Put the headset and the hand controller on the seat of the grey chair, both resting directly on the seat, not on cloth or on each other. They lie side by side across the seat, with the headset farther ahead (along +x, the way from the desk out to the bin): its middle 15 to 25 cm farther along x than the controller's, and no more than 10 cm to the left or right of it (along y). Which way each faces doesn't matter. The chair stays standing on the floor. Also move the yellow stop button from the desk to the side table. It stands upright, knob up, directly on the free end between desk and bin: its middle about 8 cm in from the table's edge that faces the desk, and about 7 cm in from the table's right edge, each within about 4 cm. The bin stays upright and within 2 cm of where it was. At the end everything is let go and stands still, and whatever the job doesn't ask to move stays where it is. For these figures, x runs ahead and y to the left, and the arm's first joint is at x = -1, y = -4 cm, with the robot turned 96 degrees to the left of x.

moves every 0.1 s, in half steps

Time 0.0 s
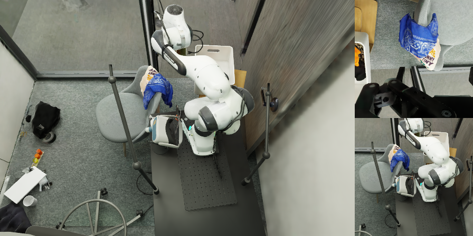C563 R482761476485598513401486494083e546703360

R524518498496500498483
R547536496492500497483
R570552495489500496485
R563540496492500497494
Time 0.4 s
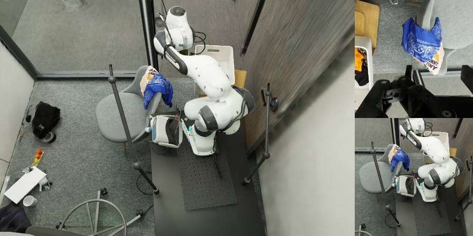C563 R486766476486599509401486496066e546703360

R569540494492500497500
R573542493492498494500
R584548491491498492500
R569536491492498494500
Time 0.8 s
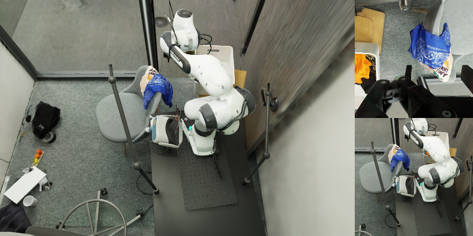C563 R495773476487599504401487497066e546703361

R570538487492498494500
R575540486492498494500
R585548485489498494500
R568534487492498494500
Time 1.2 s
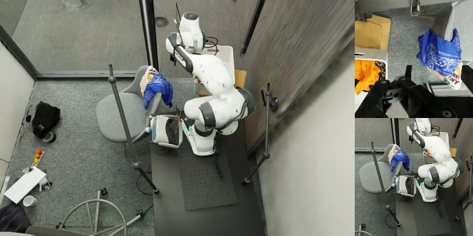C563 R503779475489599500401489497066e546703361

R570536487490498495500
R573540487490498495500
R583548486489498494500
R565536489490500495500
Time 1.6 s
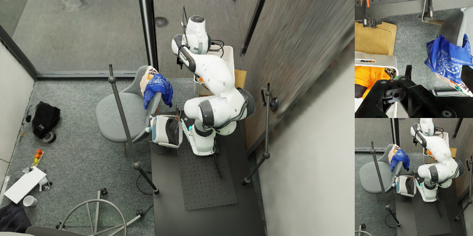C563 R514787474491599495400491498066e545703361

R566540491490498495500
R570544492489498494500
R581552493488498495500
R564540498490498495500
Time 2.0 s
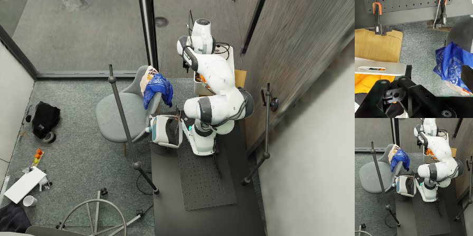C563 R523793472493599489400493499066e544702363

R564542501490498495500
R569546504490498495500
R579554503490498495500
R562544505492498497500
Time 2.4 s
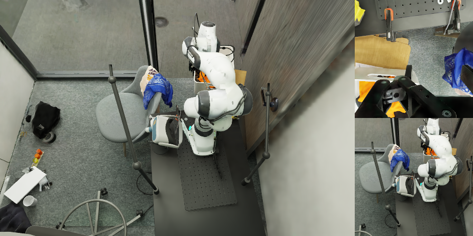C563 R532800471495599484400494499066e543699367

R565546502492498497500
R569548501490498495500
R581554499490498495500
R562542499493498495500
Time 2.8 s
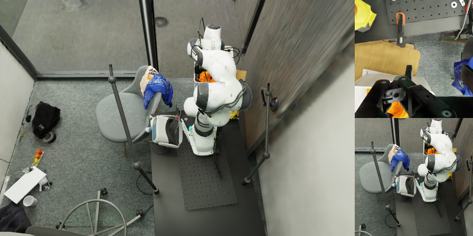C563 R541806470496598479400496500066e542697372

R566544496493498495500
R570546492493498495500
R582552488492498497500
R563542491495498497500
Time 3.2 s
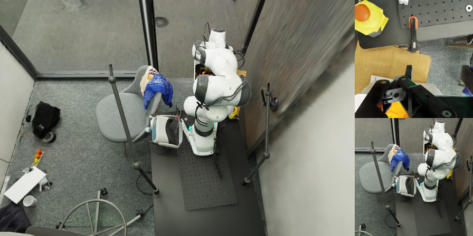C563 R550813468498597475400498500066e542695377

R565542486495498497500
R568544481495498497500
R578548475493498495500
R562538481
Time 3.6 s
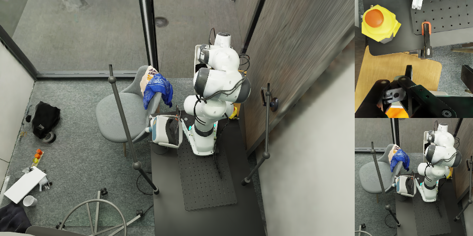C563 R559819465499596471400499500066e541694382

R563538475
R565538468499498498500
R574542457499498498500
R558532466
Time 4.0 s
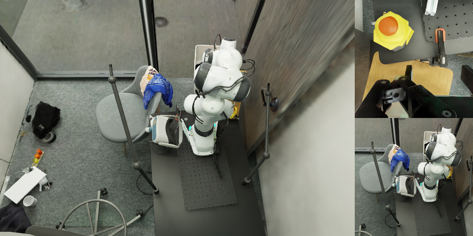C563 R567823461499595469400500501066e542693385

R555528460
R557528453
R562530446
R550524454
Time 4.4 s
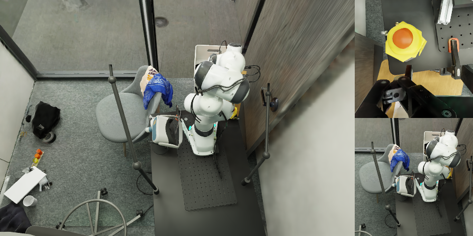C563 R576828453499595468400500501066e541693385

R544520459
R538516467
R535514470
R532512473
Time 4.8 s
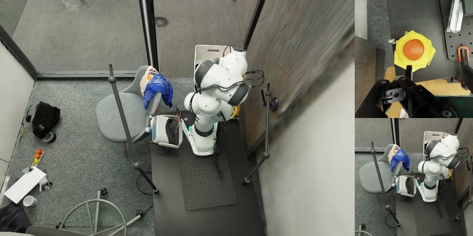C563 R580831447499595468400499501066e541693384

R527512477
R524510482
R523508483
R521508485
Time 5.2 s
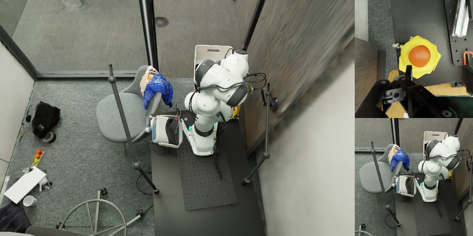C563 R583832444499595468400499501066e541693384

R521506485
R521508485
R518506490
R513504494e506502489
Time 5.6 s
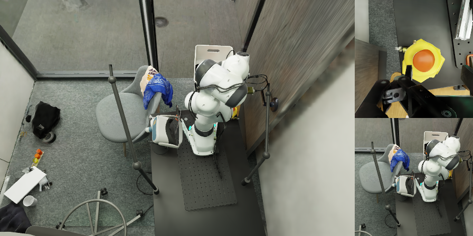C563 R585833443499595468400499501066e541693384

R510502497e506502489
R507502499
R504500502
R504500505
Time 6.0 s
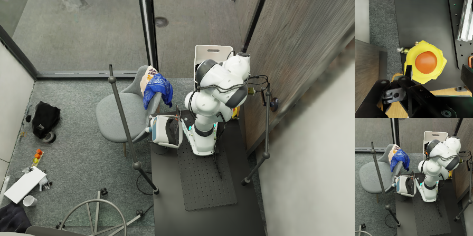C563 R586833442499595468400499501066e541693384

R501500504
hold
hold
hold
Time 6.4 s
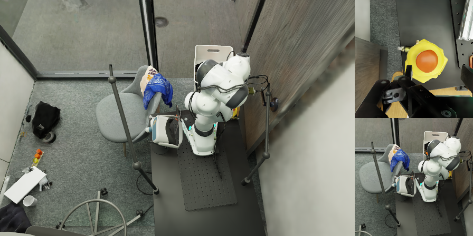C563 R586833442500595469400500500066e541693383

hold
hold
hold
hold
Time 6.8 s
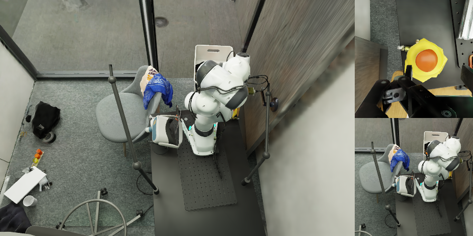C563 R586833443500595470400500500066e541693382

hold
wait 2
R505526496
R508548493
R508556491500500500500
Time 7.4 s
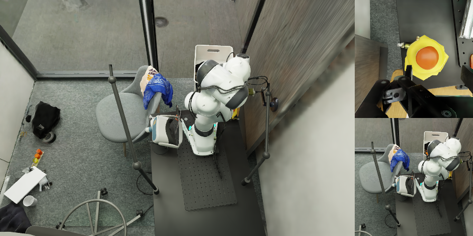C563 R586836443500596472400500499066e542693384

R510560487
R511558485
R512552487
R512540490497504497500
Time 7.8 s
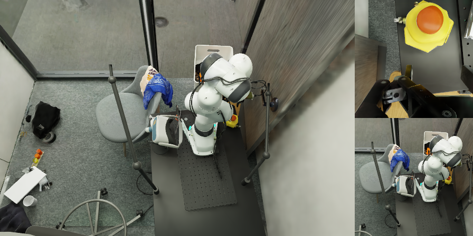C563 R586842442500596472400499498066e545692390

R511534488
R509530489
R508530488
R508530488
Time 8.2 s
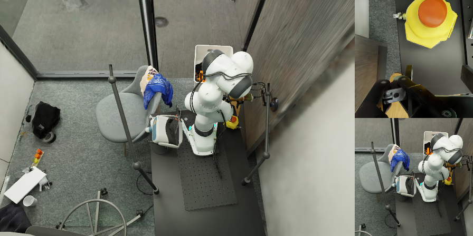C563 R586846441501596473400500498066e547692394

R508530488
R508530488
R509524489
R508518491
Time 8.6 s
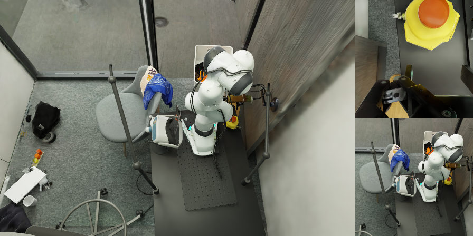C563 R586848440501596472400500498066e548691398

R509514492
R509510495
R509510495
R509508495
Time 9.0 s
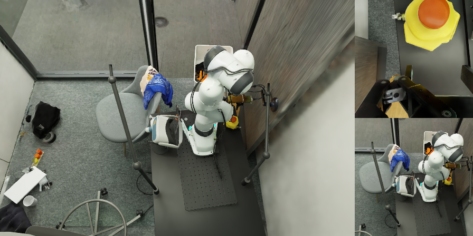C563 R586849440501596472400500498066e549691399

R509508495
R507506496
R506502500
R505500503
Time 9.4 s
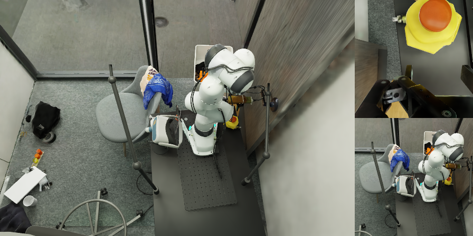C563 R587850439500596471400500500066e549691400

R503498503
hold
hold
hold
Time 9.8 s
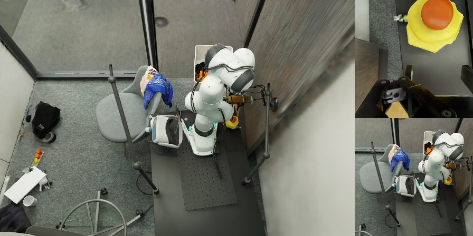C563 R587850439501596471400501500066e550691401

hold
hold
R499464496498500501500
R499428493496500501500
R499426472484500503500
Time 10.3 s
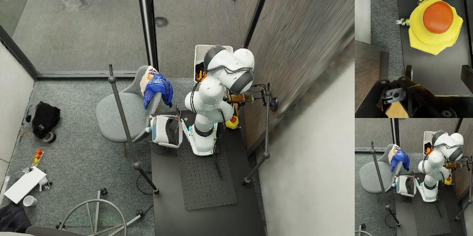C563 R588848438501595469400501499066e549691400

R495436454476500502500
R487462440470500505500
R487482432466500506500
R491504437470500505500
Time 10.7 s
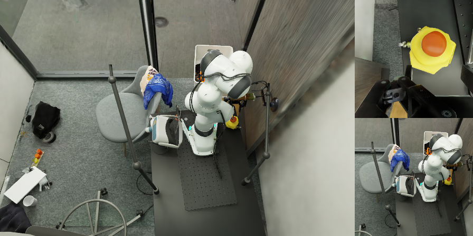C563 R588841430501590456400501499066e545692394

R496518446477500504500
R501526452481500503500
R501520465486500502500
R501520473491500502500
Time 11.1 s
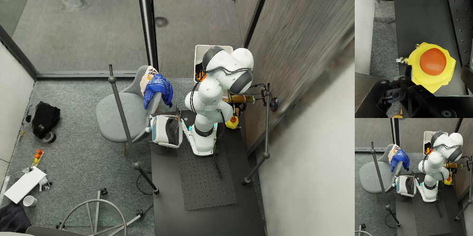C563 R587844424500585448400500499066e548691399

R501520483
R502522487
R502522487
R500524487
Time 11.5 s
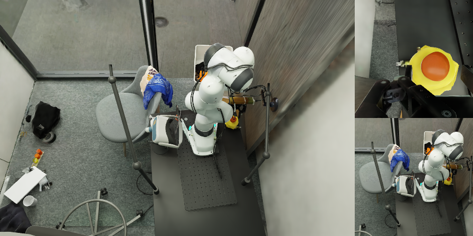C563 R588846422501585447400500499066e549691402

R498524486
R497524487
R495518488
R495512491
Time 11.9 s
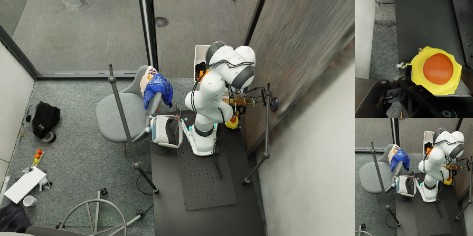C563 R588848421501584446400500498066e551692405

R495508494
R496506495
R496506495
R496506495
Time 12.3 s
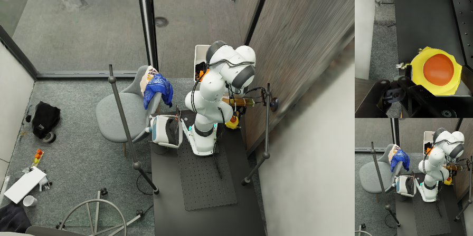C563 R588849420501584446400500499066e551692406

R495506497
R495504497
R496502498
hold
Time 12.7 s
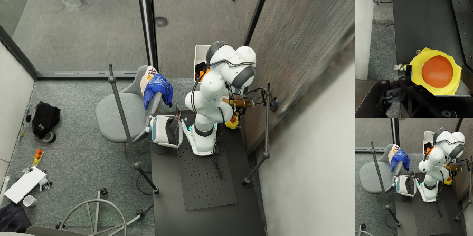C563 R587849420500585447400499499066e551692406

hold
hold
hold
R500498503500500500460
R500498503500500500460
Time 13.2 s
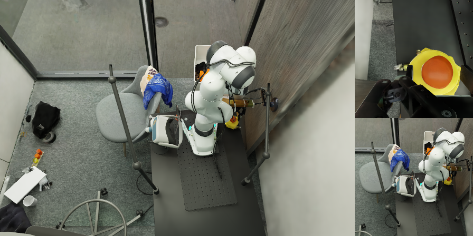C563 R587850420500585447400499499060e551692406

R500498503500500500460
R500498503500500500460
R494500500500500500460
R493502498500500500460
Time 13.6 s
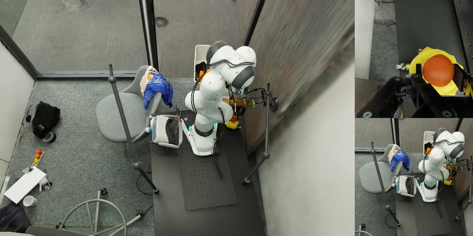C563 R588849420500585447400500499041e551692405

R493502498500500500460
R493502498500500500460
R493502498
R493502498
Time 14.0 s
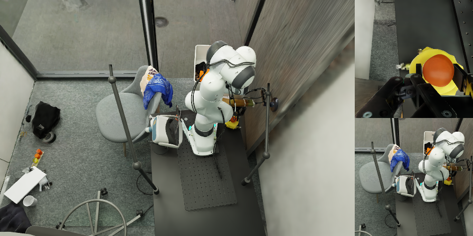C563 R588849420501585447400500499041e551692405

R493502498
R493502498
R494482511
R494462524
R493442535
R497424542
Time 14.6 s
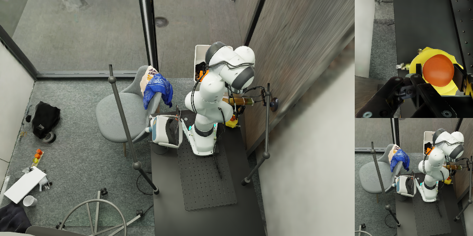C563 R587847422501585447400500499041e550692403

R503430534
R508446525
R508462512
R505470506
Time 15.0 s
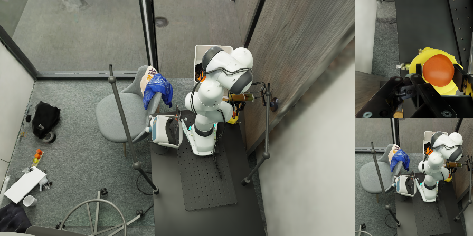C563 R587842426502585448400501499041e547691398

R504474505
R504476505
R507478505
R505484503
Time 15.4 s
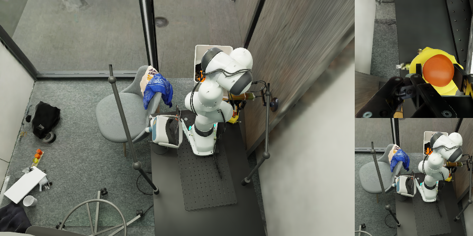C563 R587840426501585447400500499041e546691397

R506490500
R503496497
hold
R500502497
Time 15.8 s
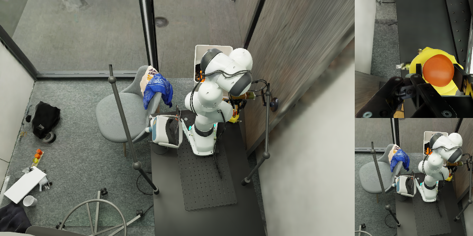C563 R587839426501585447400500499041e546691396

R500504497
hold
hold
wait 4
R504504529503500500490
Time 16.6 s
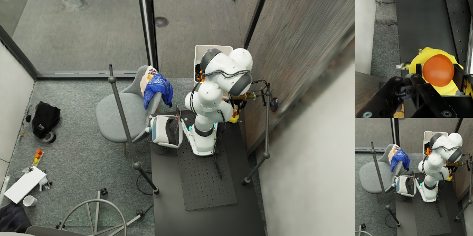C563 R587839426500585447400500499041e546691396

R511504559506500500490
R514504572506500500490
R520504591507500499490
R524508601507500499490
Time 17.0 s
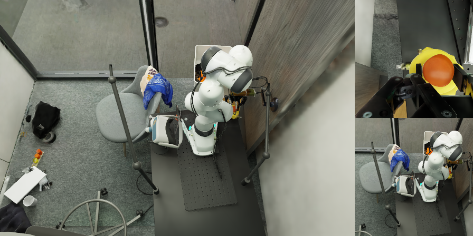C563 R588838435499587450400499500041e547691400

R523510594507500499490
R524510595507498499490
R525512600507498499490
R523510591507498499490
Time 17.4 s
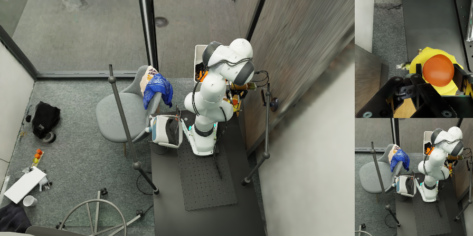C563 R591838447499589454400499500041e549692408

R523510597507500499490
R524510601507500499490
R523510594507500499490
R524522595507500499490
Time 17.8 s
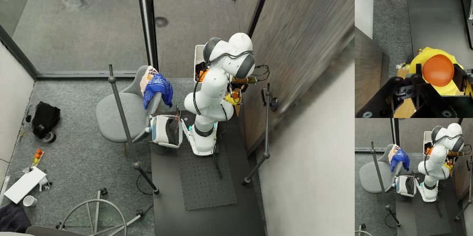C563 R592838458499590457400499500041e551693415

R525534597509500498490
R524536583506500498490
R520560560
R515580539
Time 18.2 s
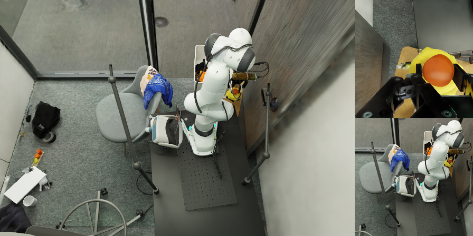C563 R595843469499592460400499500041e553695425

R511584525
R510594518
R509600516
R510590515
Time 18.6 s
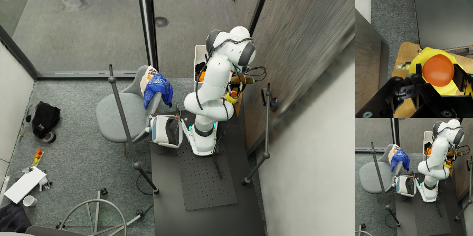C563 R594855470499592460400499500041e556700436

R510586512
R511576509
R511570504
R509564492
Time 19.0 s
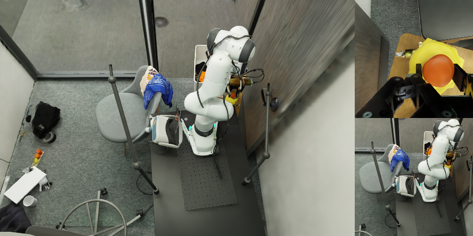C563 R595862474500592462400500500041e558704443

R507564478
R507564468
R506562461
R505556454493502501490
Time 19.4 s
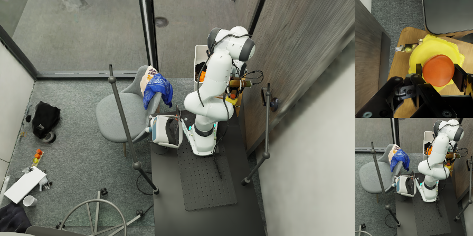C563 R596868475501593463400500499041e559707447

R501548455493502501490
R499538459494502502490
R498532467
R498526470
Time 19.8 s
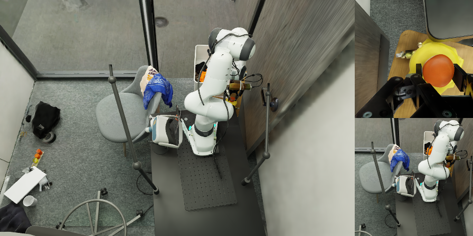C563 R596872472500592462400500499041e561710451

R498518473497500500527
R500512479497500500527
R501506486500500500527
R503504492502500499521
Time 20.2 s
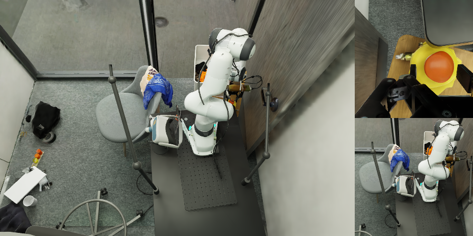C563 R595874469499592460400499500060e561711452

R505504493502500499513
R503504495
R505502496
R504502499
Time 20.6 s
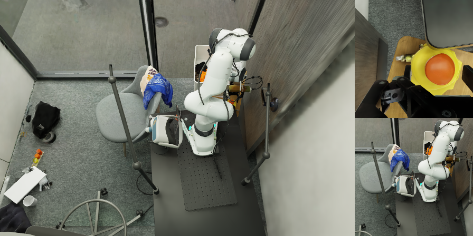C563 R595874469499592461400499500069e561711451

hold
hold
hold
hold
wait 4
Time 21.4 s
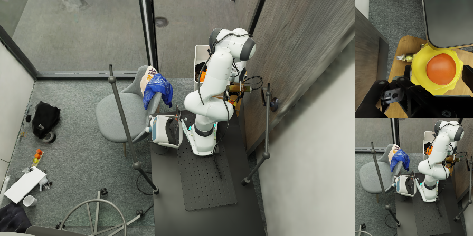C563 R596874469499592461400499500069e561711451

hold
hold
hold
R502454499
R500408500
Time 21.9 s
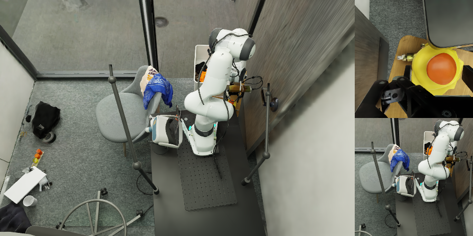C563 R596874469500592461400500500069e561711451

R496362498
R489330496
R467320492498492504477
R464364486500492503477
